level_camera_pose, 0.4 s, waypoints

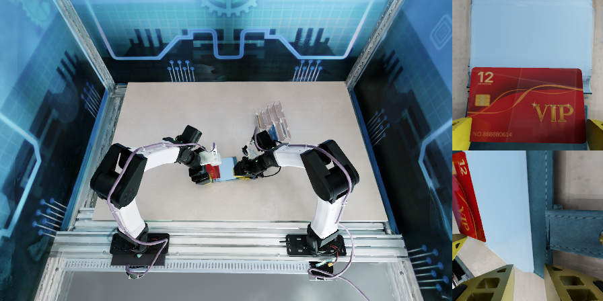R 37 934 419, -68 73 -7, 72 69 6, 22. L -86 930 446, 46 89 7, 16 0 -99, 84. Camera 953, -1 87 50, 100 1 0
R509733355432573493572569506022 L479732361546589507516500401084

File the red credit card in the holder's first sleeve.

R509734355433574492573568506022 L476733360546589506514500401074
